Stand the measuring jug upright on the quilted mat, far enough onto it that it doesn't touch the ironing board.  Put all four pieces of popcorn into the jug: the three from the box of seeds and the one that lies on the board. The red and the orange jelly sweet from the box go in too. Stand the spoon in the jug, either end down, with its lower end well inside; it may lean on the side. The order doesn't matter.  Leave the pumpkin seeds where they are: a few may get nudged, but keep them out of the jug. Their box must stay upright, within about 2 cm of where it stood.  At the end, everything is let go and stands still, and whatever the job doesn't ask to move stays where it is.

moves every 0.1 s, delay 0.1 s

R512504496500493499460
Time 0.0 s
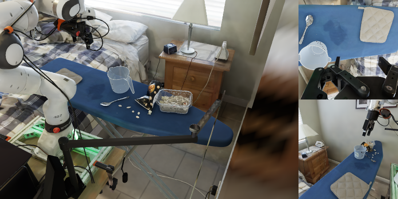C537 R411662573492597524416480551088e372602445

R525508492499487498460
R548516484498476496460
R564522480498467495463
R575527477497461495474
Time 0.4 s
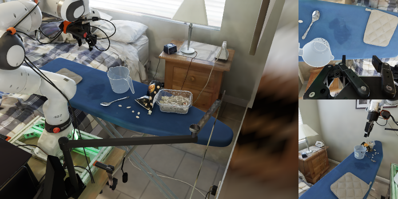C537 R419664570492597523409483538059e374601446

R579528478497459494484
R580527481497457493494
R582525483497457493500
R583524484497456493500
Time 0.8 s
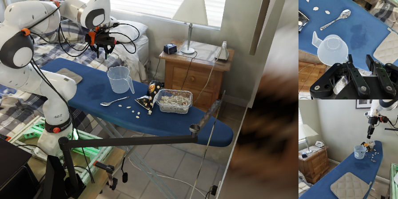C537 R441673560489598517401489499037e382597449

R585524483497456492500
R587524483496456492500
R588524482496456492500
R589525482496456491500
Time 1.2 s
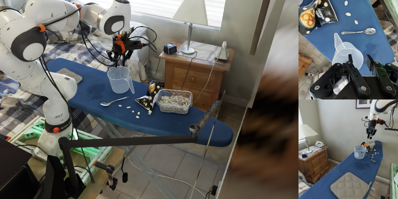C537 R464681553489599510410495456037e393592458

R590525481496457491500
R589525480496457491500
R589525479495456491500
R583525480495460491500
